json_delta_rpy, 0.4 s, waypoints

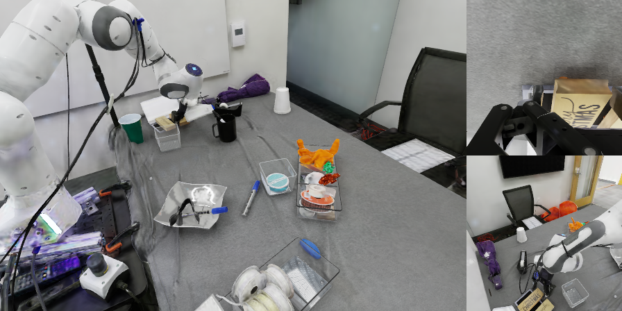R 527 477 25, -10 51 -86, -98 -17 1, 70. Camera 252 -727 635, 33 75 -57, 89 -44 -7

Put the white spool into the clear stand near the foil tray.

{"arm": {"position": {"x": -5.3, "y": -39.4, "z": 137.1}, "rotation": {"roll": -0.3, "pitch": 0.2, "yaw": -0.3}, "grip": 0.82}}
